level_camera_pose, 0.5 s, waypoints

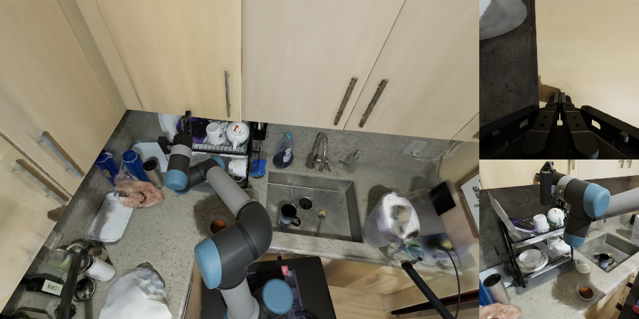R -205 690 733, 6 -17 98, -1 -99 -17, 1. Camera 1300, 0 80 60, 100 0 0
R449673433506483598499401483001

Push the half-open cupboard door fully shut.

R449673434506483598499401483000
